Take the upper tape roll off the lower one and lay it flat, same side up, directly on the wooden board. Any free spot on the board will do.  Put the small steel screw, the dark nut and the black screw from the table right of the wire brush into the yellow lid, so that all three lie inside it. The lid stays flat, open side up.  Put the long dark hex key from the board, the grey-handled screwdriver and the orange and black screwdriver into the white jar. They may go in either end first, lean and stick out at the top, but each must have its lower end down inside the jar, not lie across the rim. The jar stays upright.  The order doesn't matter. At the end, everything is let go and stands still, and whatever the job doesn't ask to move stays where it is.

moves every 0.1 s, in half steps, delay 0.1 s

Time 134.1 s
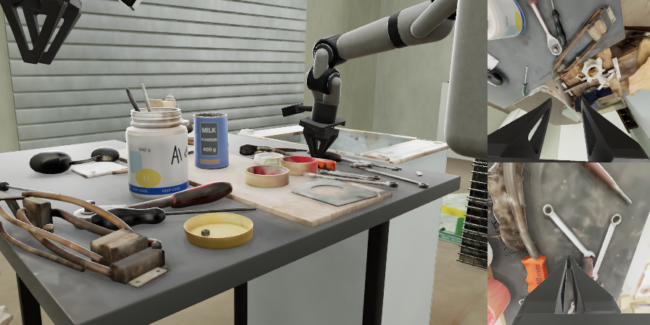C513 R542555497490598519569493572007e587468430 L437499379483598497515500401049e479397315

R509502496500500496495
R506498501e495496502
R507498504
R506500501
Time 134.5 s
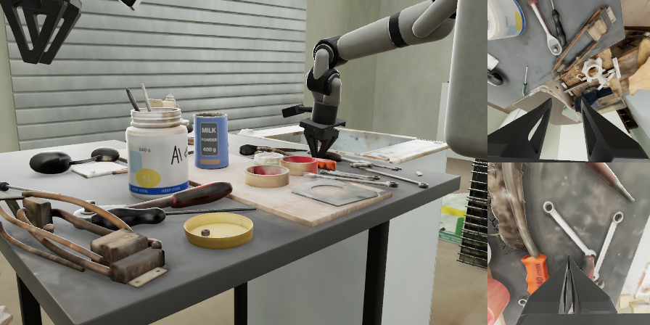C513 R542555497491598519569492572004e588468430 L437499379483598497515500401049e479397315

R502478497499500502506
R503458495
R510438499
R515432502
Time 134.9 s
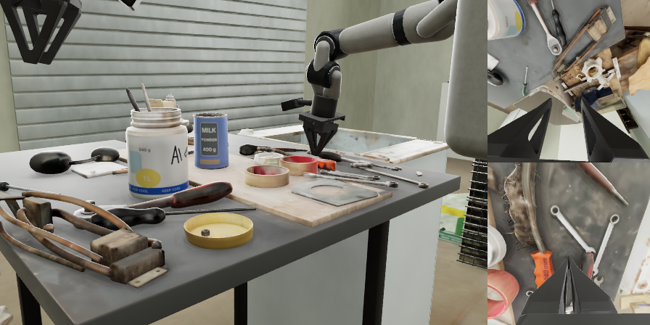C513 R541551496489598518569494572004e590469430 L437499379483598497515500401049e479397315

R512460500
R512486502
R512502500
R510502499
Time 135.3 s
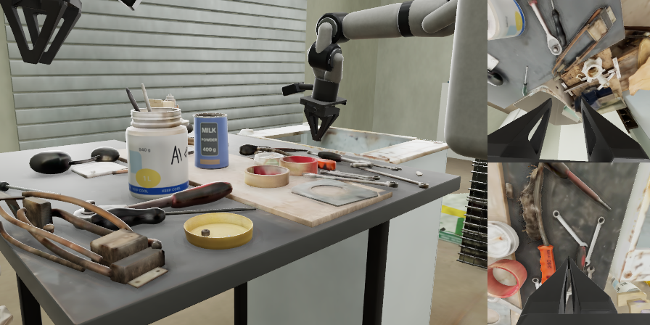C513 R542542496489598519569493572004e594469430 L437499379483598497515500401049e479397315

R507500499
R507500499
R507500499
R504502500
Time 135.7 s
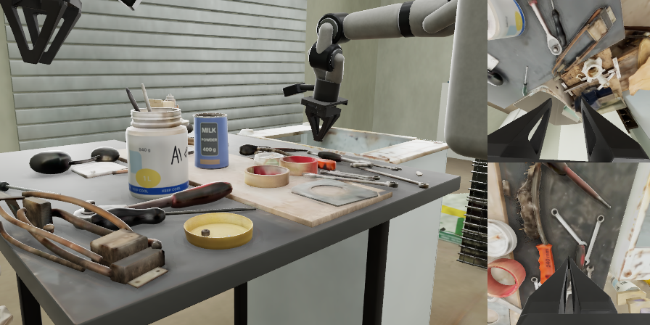C513 R542542496490598519569493572004e594469430 L437499379483598497515500401049e479397315

hold
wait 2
R491498495501498498500e497500498
R472498484503490499500e494502499
R448496466503480499500e492502498
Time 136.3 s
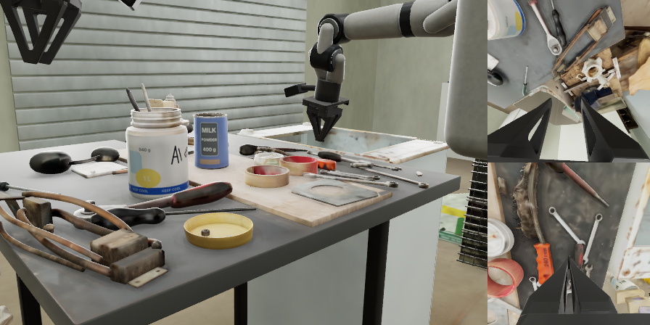C513 R543543496491598520569492572004e594469430 L437499379483598497515500401049e479397315

R418492442504466500500e487502495
R397490422503458502500e485502494
R387492398503450502500e482500492
R384490375503446502500e482500492
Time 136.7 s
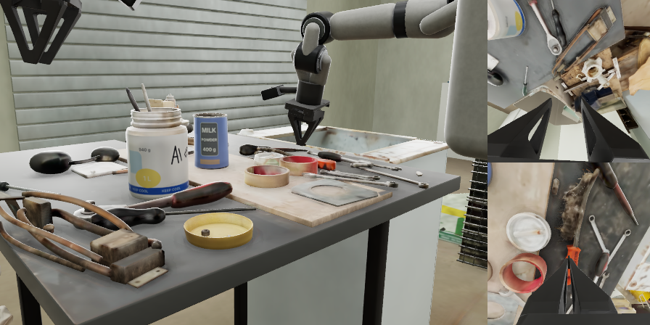C513 R531543485489597519553489584004e593470429 L437499379483598497515500401049e479397315

R388488357503442504500e482500492
R398488338502440505500e483500490
R415490320499438506500e485500489
R438492312497438505500e487500490
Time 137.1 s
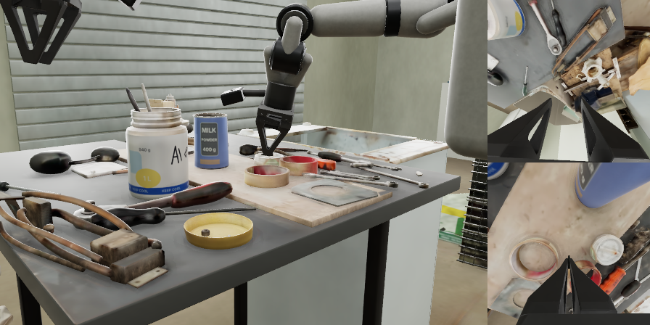C513 R508543451481597513511489599004e590470427 L437499379483598497515500401049e479397315

R460492310495440504500e487500490
R478490318495444504500e489498491
R494488331493450505500e489498491
R507488353493456505500e492498493
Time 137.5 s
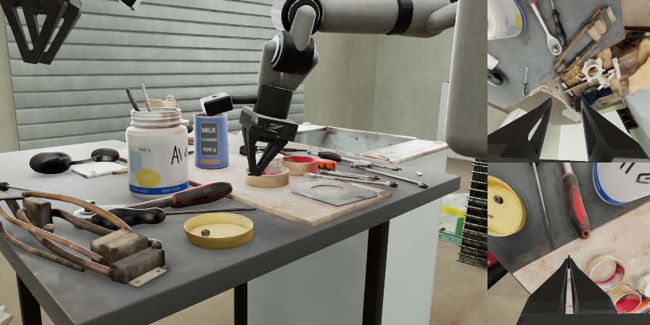C513 R503543412477597500470493595004e588471425 L437499379483598497515500401049e479397315

R514488382494464503500e493498496
R513490411495472502500e493498496
R503490449496484503500e494498499
R496492482499494502500e497496501
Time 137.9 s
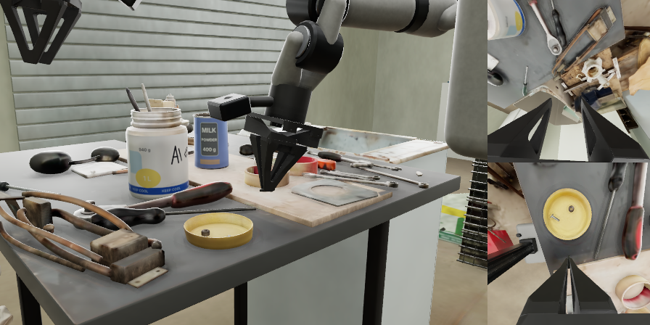C513 R507542390478597490450497587004e587471423 L437499379483598497515500401049e479397315

R495494497
R495494497
R495496497
R495496497
R495496497
R498498499
hold
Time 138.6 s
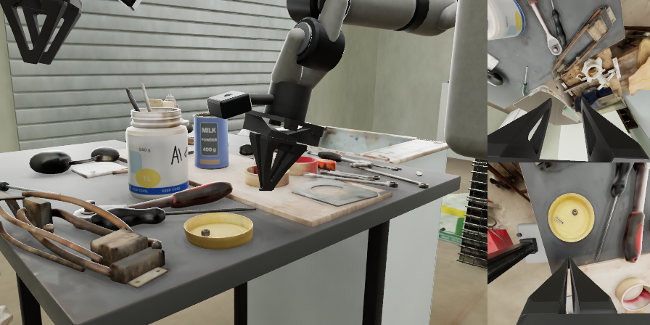C513 R506541389477597490449497586004e586471423 L437499379483598497515500401049e479397315

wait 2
R482508495
R465518492
R451526489
R450526488
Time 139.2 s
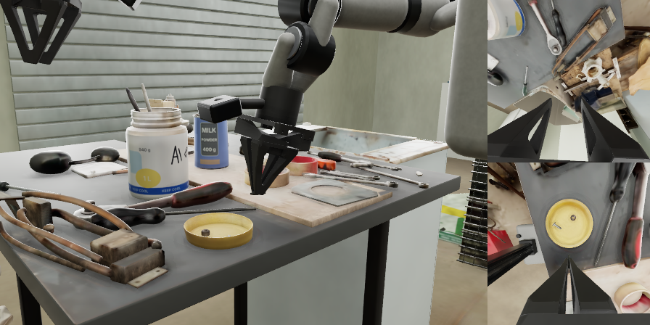C513 R502543388477597490449496586004e583471422 L437499379483598497515500401049e479397315

R456522484
R469516485
R480518491
R485522494
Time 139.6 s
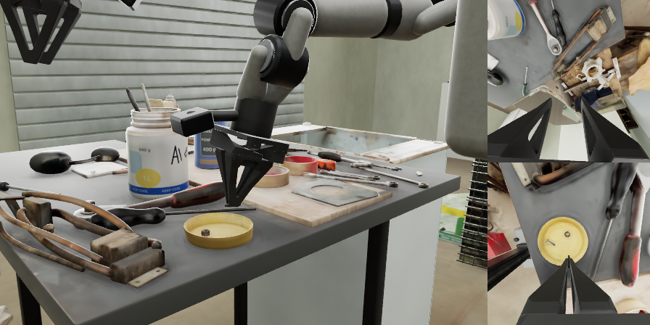C513 R494547387477597490448496586004e575472419 L437499379483598497515500401049e479397315

R490522494
R491518492e487496495
R492514493e489496496
R494512499
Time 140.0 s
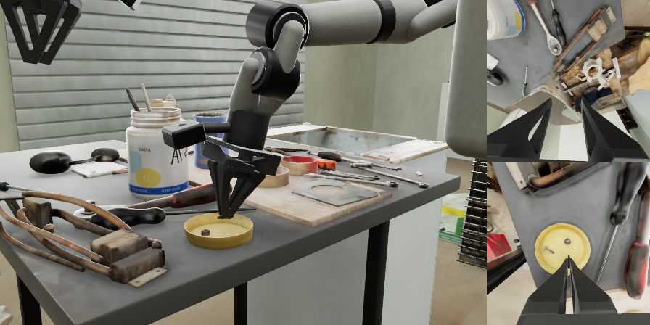C513 R493551385477597489448498585004e573472417 L437499379483598497515500401049e479397315

R493508505
R495510504
R498510503
R498510503
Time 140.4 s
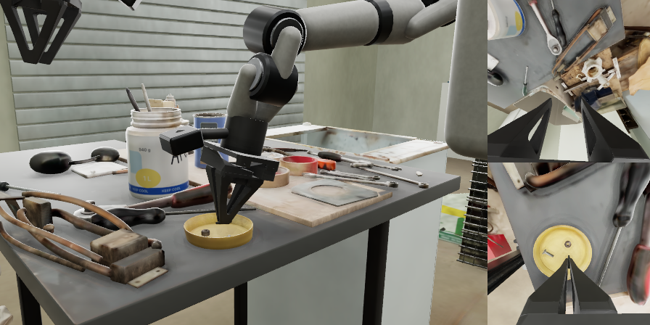C513 R492552385477597489448497586004e572472416 L437499379483598497515500401049e479397315

R499506502502500501514
R500504500502500501511
R501504498500500500508
R502504501
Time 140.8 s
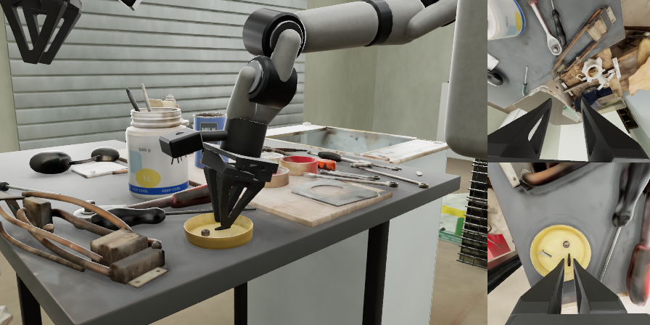C513 R491553386477597490448497586014e572472416 L437499379483598497515500401049e479397315

hold
hold
hold
hold
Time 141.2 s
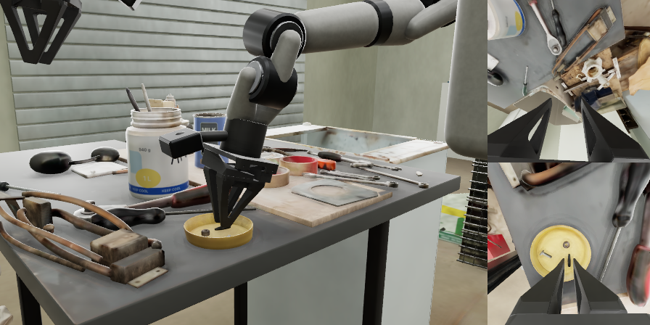C513 R491553386477597490448496585014e572472417 L437499379483598497515500401049e479397315

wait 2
R508464507500500500509
R514428512500500500509
R537414532500500500533
R550418562504502500529
R547460551505502496517
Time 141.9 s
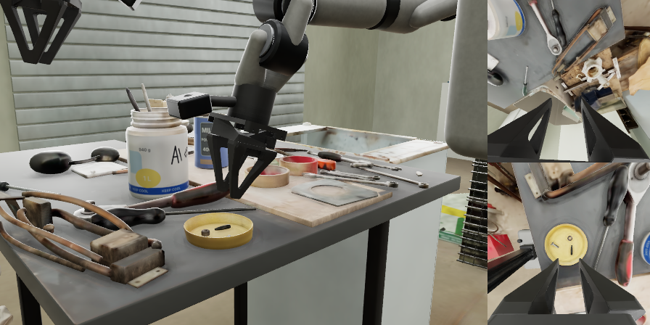C513 R495540386475596487447498585040e576469421 L437499379483598497515500401049e479397315

R521490528
R502498505
hold
hold
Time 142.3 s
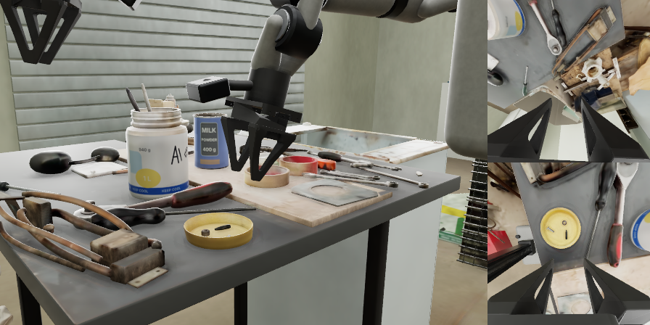C513 R499537392476597489447496585049e581466425 L437499379483598497515500401049e479397315

hold
hold
hold
hold
hold
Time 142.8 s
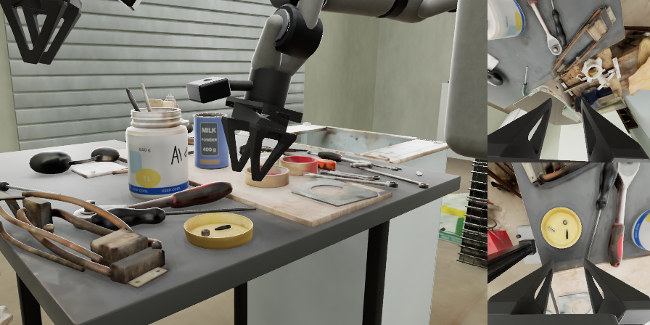C513 R499537391477597489447497585049e581466425 L437499379483598497515500401049e479397315

hold
hold
hold
hold
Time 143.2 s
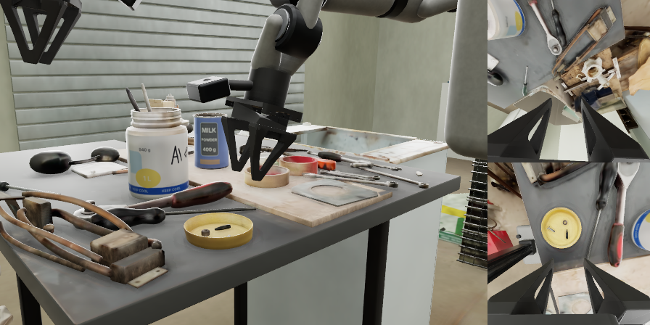C513 R499537391477597489448497585049e581466425 L437499379483598497515500401049e479397315

hold
hold
hold
hold
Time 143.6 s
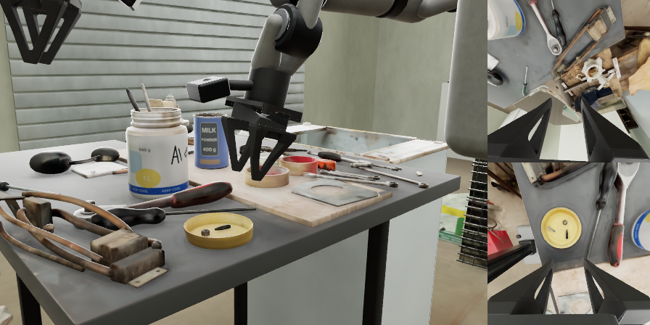C513 R499537391477597489448497585049e581466425 L437499379483598497515500401049e479397315

done
